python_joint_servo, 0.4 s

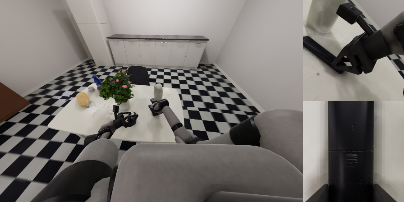R joints 2 -8 -27 -94 -9 73 -2, 525 36 19, 39 20 -90, 44 -90 0, 36. L joints 47 29 34 -143 47 35 -46, 400 192 160, 70 -70 -17, -56 -67 48, 89. Torso joints 640. Base. Camera 63 59 637, 70 1 -71, 2 -100 0
right.servo_j([0.034, -0.146, -0.468, -1.648, -0.166, 1.271, -0.043])
right.gripper.move(0.036)
left.servo_j([0.820, 0.513, 0.586, -2.491, 0.823, 0.604, -0.811])
left.gripper.move(0.089)
torso.move(0.640)
base.move(0.000, 0.000, 0.000)

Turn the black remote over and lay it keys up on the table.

right.servo_j([0.042, -0.105, -0.468, -1.786, -0.134, 1.354, -0.057])
right.gripper.move(0.029)
left.servo_j([0.820, 0.511, 0.573, -2.485, 0.857, 0.615, -0.823])
left.gripper.move(0.065)
